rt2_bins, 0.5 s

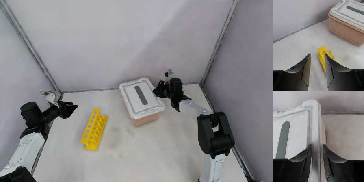R 558 -163 169, 86 40 -32, 28 -89 -37, 24. L 419 312 250, 82 -55 -15, -56 -83 1, 29. Camera -76 -19 853, 68 -2 -73, -6 -100 -3

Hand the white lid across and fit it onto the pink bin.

0 128 128 128 129 128 128 255 128 128 128 128 128 128 170
